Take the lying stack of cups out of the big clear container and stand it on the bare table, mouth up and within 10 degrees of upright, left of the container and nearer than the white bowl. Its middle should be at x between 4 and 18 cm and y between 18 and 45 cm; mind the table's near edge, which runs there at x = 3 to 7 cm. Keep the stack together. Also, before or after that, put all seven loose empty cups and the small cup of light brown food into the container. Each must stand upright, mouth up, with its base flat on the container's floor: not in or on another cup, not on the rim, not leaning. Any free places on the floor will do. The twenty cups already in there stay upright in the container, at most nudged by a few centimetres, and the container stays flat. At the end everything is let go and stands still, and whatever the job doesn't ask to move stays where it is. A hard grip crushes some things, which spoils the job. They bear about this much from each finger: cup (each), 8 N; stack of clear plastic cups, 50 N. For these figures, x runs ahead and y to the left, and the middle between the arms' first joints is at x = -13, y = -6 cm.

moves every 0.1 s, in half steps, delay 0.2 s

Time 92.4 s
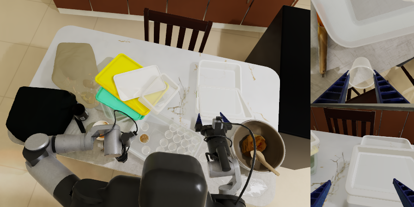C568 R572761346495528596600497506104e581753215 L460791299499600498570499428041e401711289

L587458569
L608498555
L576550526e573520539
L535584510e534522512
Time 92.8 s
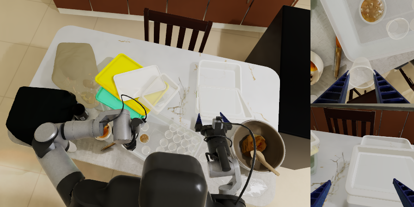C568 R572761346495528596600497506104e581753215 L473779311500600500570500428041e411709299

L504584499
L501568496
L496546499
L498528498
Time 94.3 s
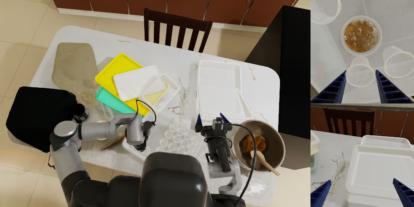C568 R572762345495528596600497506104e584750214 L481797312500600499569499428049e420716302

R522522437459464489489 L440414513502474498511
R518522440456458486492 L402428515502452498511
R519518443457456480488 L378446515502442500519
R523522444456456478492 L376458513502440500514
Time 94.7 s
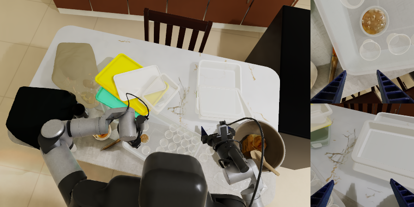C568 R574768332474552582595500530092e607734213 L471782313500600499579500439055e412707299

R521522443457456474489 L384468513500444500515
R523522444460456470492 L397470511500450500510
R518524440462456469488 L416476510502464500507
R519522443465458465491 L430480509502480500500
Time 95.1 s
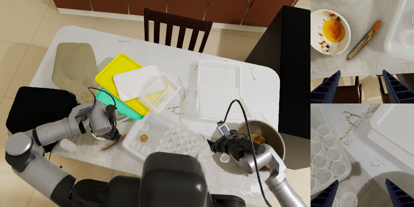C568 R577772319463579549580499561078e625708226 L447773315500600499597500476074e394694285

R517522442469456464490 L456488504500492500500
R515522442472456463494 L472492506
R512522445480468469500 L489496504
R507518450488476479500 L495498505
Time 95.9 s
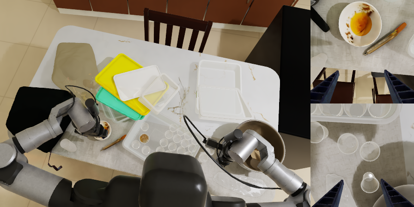C568 R582781297487599506544501590063e627702244 L433770317500600500599500489077e388685276

hold
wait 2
R508506500498490498500
R518510500499484496500
R527516500497466493495
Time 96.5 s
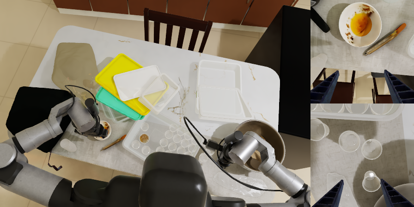C568 R583781297487599505542500591063e627701243 L433770317500600500599500489077e388685276

R533520499496446489495
R533522501497442487495
R529522500499442487495
R529530500500448490500
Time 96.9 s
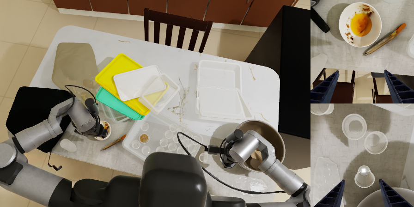C568 R589785297493600501512500599058e627701243 L433770317500600500599500489077e388685276

R527538498500454492500
R517546496499476494500
R503550497e496512509
R497538495498502502495e497502512
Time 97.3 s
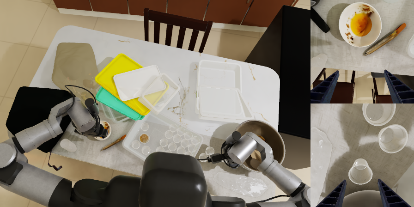C568 R594791297500600500476500597054e627702244 L433770317500600500599500489077e388685276

R505522497498500500495
R504510501500500500495
R500504500500500500495
R498502500500500500495
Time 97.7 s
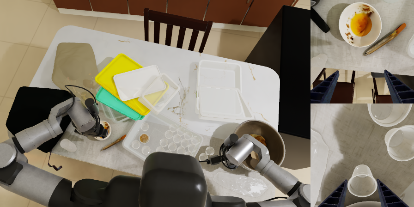C568 R594797297500600500475500597049e626704245 L433770317500600500599500489077e388685276

R498502498500500500495
R498502498500500500495
R500502498500500500495
R500502500500500500495
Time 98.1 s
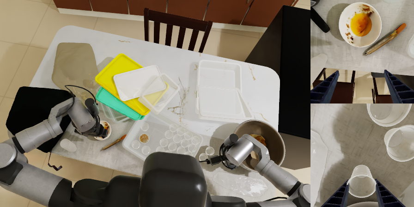C568 R594798297500600500475500597042e626704245 L433770317500600500599500489077e388685276

hold
R500488500500500500495
R500474500500500500508
R497442503
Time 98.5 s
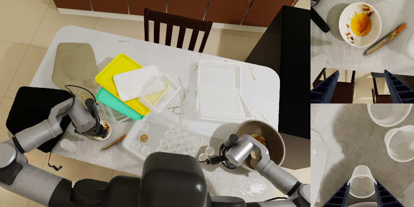C568 R594798297500600500475500597041e626703245 L433770317500600500599500489077e388685276

R492420506
R458414515502502498500e499468531
R423418522e487500557
R389448526502502500500
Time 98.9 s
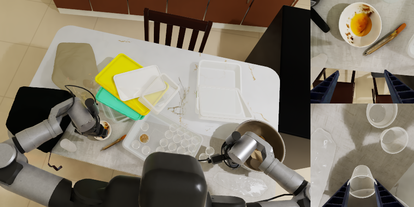C568 R592786297500600499477501597041e627699247 L433770317500600500599500489077e388685276

R377478527502504500500
R369494526502502502500
R373496527502504500500e421536611
R375498527500506500500e410516609
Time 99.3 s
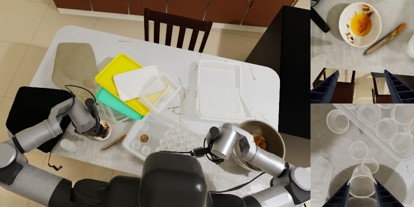C568 R570777301500600499481501598041e619707264 L433770317500600500599500489077e388685276

R377498527500504498500
R377498525500506500500
R377500525500506500500
R377500527500506498500e386480567
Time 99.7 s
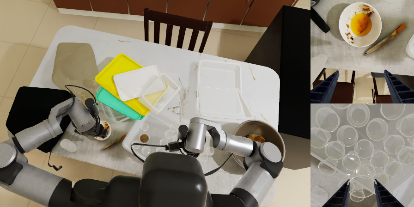C568 R543777306500600499486501599041e599713285 L433770317500600500599500489077e388685276

R375500525500508498500e384466558
R383510529502506498500
R386524525500504500500
R427554516
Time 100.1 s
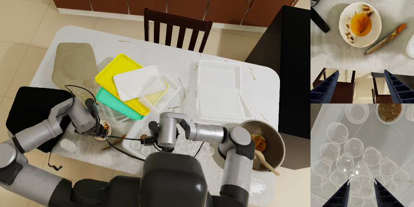C568 R516777311500600500491500600041e576712297 L433770317500600500599500489077e388685276

R465578510e461504501
R493574503e485502501
R503558503
R502540500
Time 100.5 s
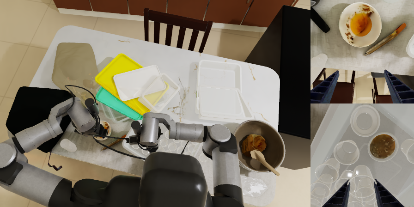C568 R502789314499600499492501600041e561714299 L433770317500600500599500489077e388685276

R500528498
R500514502500500500514
R500506500500500500509
Re499490504
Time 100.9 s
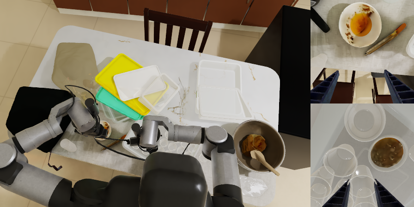C568 R503797314500600500492500600043e560716298 L433770317500600500599500489077e388685276

Re499488504
R503498503
hold
hold
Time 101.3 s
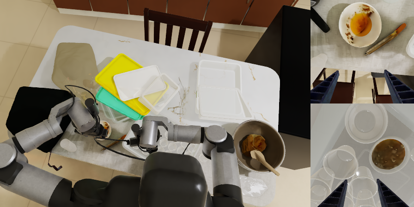C568 R502797314500600500492500600050e560715298 L433770317500600500599500489077e388685276

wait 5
R500488500
R500474500
R508444502
R516422500
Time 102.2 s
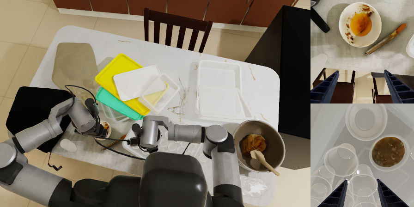C568 R503796314500600499492501600050e561714299 L433770317500600500599500489077e388685276

R558434497501504504500
R601454490501506506500
R624480485499508506500e636472471
R621494482500508508500e634476452
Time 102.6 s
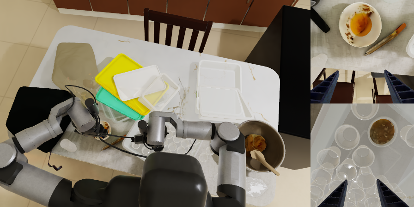C568 R512783313499600500494500600050e572708299 L433770317500600500599500489077e388685276

R627502482500510508506
R625502481500510508506
R625500481500510508506
R625500481500510508500
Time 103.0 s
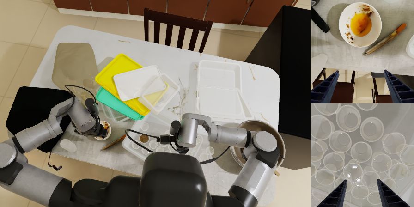C568 R539782311493600500501500600053e600702288 L433770317500600500599500489077e388685276

R614502485501510506500
R601504488499508506500
R576508491499506504500e535482436
R562510496e523492452
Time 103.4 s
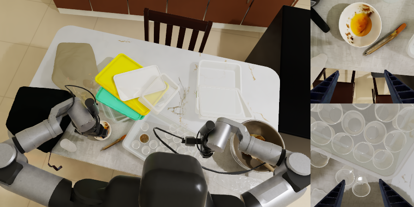C568 R564782307488599501507500600058e619695269 L433770317500600500599500489077e388685276

R536514496
R523514499
R508508500
R504504499
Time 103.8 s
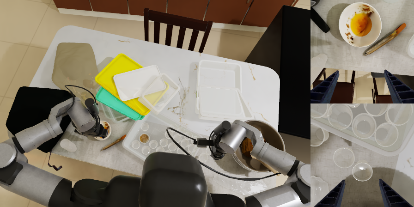C568 R574784306486599501510501600058e623692260 L433770317500600500599500489077e388685276

hold
hold
R502516500500500500496
R500530500
R498550498
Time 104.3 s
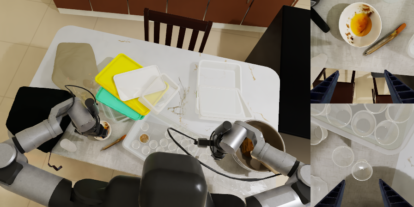C568 R575785306487599501510500600057e623693260 L433770317500600500599500489077e388685276

R498564498
R499550496498500500495
R501532496498500500495
R500514500500500500495
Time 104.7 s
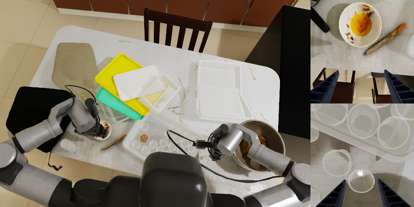C568 R575795306487599501510500600053e623698261 L433770317500600500599500489077e388685276

R500506498500500500495
R500502502500500500495
R500500500500500500495
R498500500500500502495
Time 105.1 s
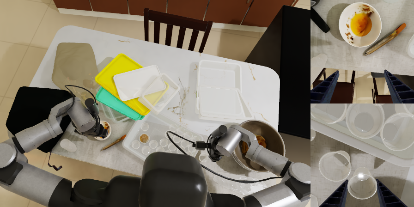C568 R575798306487599501510500600046e622700261 L433770317500600500599500489077e388685276

R498500500500500502495
R502500500500500500495
hold
hold
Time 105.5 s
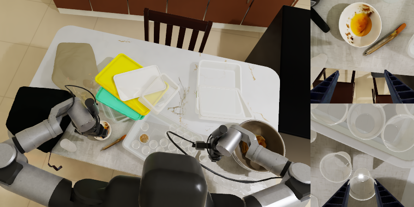C568 R575798306486599501510501600040e622700261 L433770317500600500599500489078e388685276

R502486500500500500495
R500474500500500500508
R493444505
R488420506
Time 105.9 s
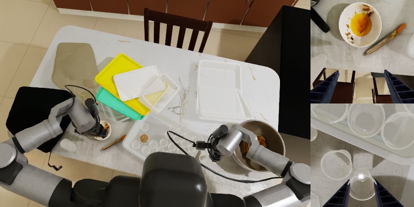C568 R576796306486599500510501599040e622699261 L433770317500600500599500489078e388685276

R457414527
R425420540
R393450554
R386480560
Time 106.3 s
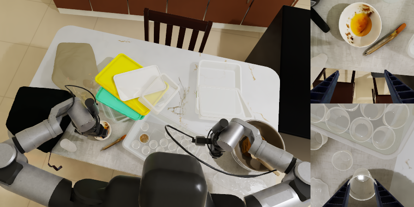C568 R570781308487599500511502599040e621694265 L433770317500600500599500489078e388685276

R380494557
R384498558e405544585
R384502558e395538575
R382500559
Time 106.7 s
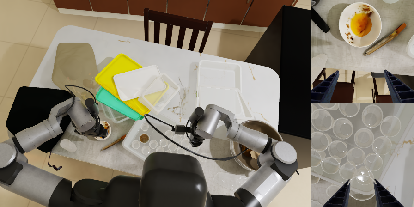C568 R547777320486599501510501600040e606701283 L433770317500600500599500489078e388685276

R386510558
R391522555
R428554537
R465580521
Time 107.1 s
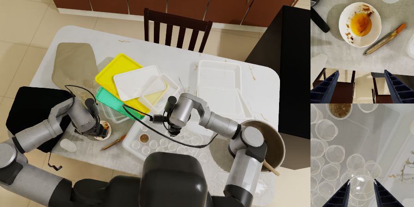C568 R522778332486599501510501600040e584706296 L433770317500600500599500489078e388685276

R493580505
R497564497
R500542498
R499528496
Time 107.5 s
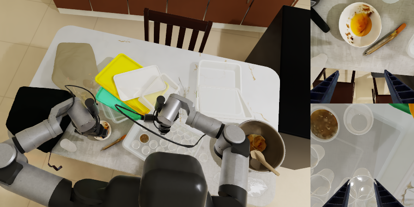C568 R515792336486599501510500600040e573712298 L433770317500600500599500489078e388685276

R498514498500500500514
R498508498500500500510
R498504498
R497502497
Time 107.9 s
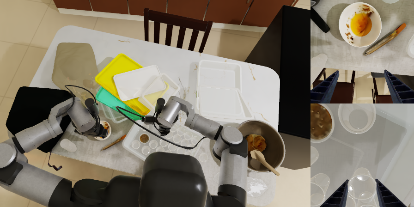C568 R515797336486599501510500599048e572715297 L433770317500600500599500489078e388685276

hold
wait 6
R500486500
R500474500
R508442494
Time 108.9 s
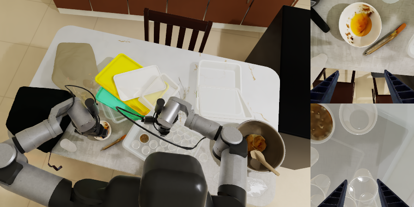C568 R515797336486599501510501599050e573714297 L433770317500600500599500489078e388685276

R516418483
R543436448501508496500
R567464413499516494500
R578490393498518491505
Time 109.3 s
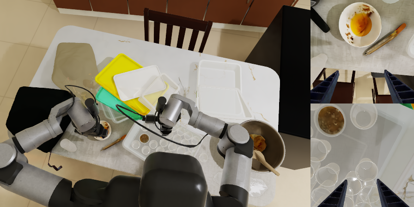C568 R518785332487599501512501599050e578710297 L433770317500600500599500489078e388685276

R578502393498520491505
R579508389496522491506
R581508389496522491500
R572506399498518491500
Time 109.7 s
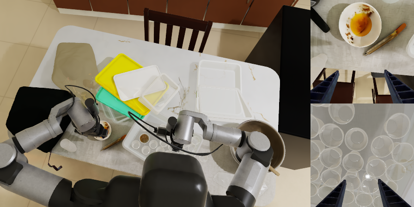C568 R534783312493600502529500596055e595709290 L433770317500600500599500489078e388685276

R566506408497516493500
R551504428497510495500
R541504444e536478469
R529502463e527476480
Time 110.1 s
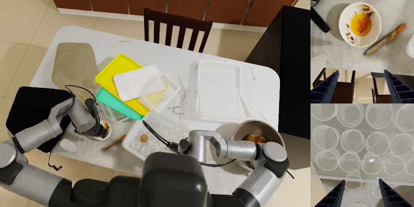C568 R548784292499600500542500591057e607708281 L433770317500600500599500489078e388685276

R520502476
R509500490
R505500495
hold
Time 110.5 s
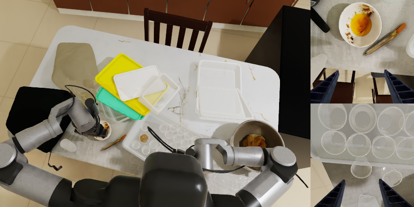C568 R553785285500600500543500591057e612705276 L433770317500600500599500489078e388685276

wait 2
R500514500
R500530500
R500550498
R501562496
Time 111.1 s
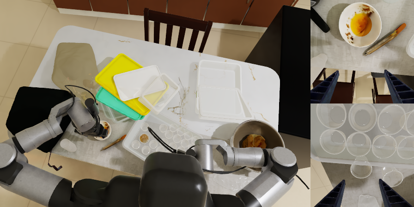C568 R554786285500600500543500590057e612706276 L433770317500600500599500489078e388685276

R501550494498502500495
R501532494498502500495
R500514500498500500495
R500504500498500500495
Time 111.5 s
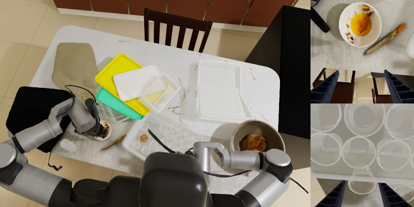C568 R554796285500600500543500590055e611711274 L433770317500600500599500489078e388685276

R500500500500500500495
R498500500500500500495
R498500502500500500495
R500500502500500500495
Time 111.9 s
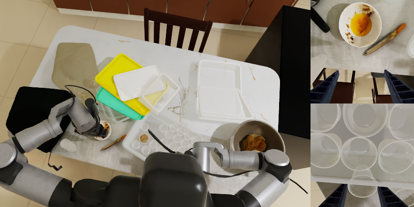C568 R554798285500600499543501590048e611712274 L433770317500600500599500489078e388685276

R502500500500500500495
R500500500500500500495
R500500500500500500495
hold
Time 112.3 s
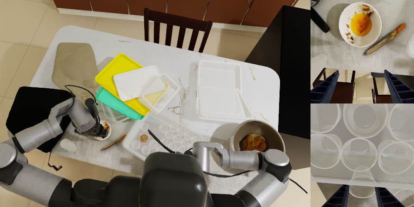C568 R554798285500600499543501590041e611712274 L433770317500600500599500489078e388685276

hold
R500486500500500500495
R500472500500500500508
R499438504
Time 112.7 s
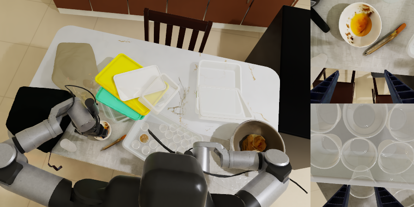C568 R554797285500600499543501590039e611711274 L433770317500600500599500489078e388685276

R499412504
R480394524504490501500
R462388541504480501500
R431424570504474501500
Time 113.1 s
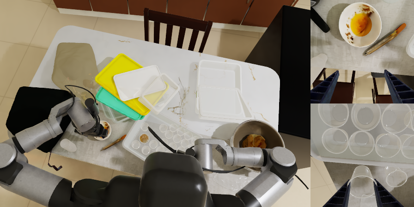C568 R553783284500600498542502591039e610705278 L433770317500600500599500489078e388685276

R409462592504472501500
R399486592502472500500e399478574
R400496590500472500500e396472562
R398502590500472498500
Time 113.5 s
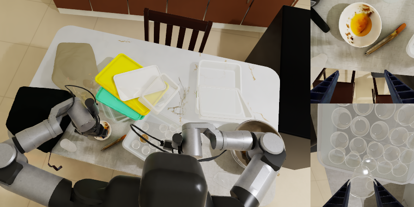C568 R538770298500600499523501597039e597700291 L433770317500600500599500489078e388685276

R397504585500474498500
R408530580502476500500
R419556576502478500500
R459584546498488498500e438532502
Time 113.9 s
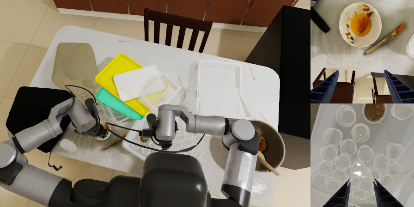C568 R516771316500600499501501600039e575698301 L433770317500600500599500489078e388685276

R492598527500498498500
R507590514
R505570505
R503546505
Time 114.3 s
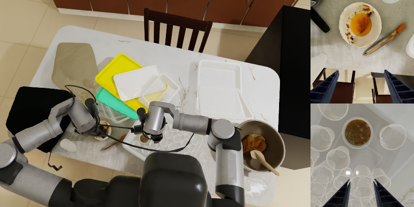C568 R508788325500600500493500600039e563704302 L433770317500600500599500489078e388685276

R503530503
R500516502500500500514
R500508500500500500510
R500504500500498500505
